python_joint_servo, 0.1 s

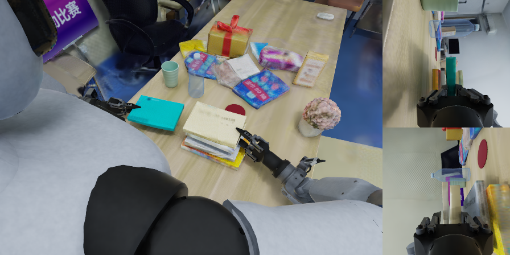R joints -160 -37 63 81 144 -19 -76, 439 -152 113, 33 94 2, 0 2 -100, 43. L joints 167 24 -64 -77 -137 16 78, 389 248 79, 43 -90 0, 0 0 100, 17. Camera -21 -220 719, 53 29 -79, 48 -88 0
right.servo_j([-2.785, -0.644, 1.097, 1.407, 2.519, -0.329, -1.328])
right.gripper.move(0.043)
left.servo_j([2.916, 0.426, -1.124, -1.344, -2.398, 0.283, 1.370])
left.gripper.move(0.017)

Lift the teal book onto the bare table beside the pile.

right.servo_j([-2.779, -0.641, 1.091, 1.409, 2.516, -0.327, -1.308])
right.gripper.move(0.030)
left.servo_j([2.908, 0.420, -1.120, -1.343, -2.390, 0.289, 1.350])
left.gripper.move(0.000)
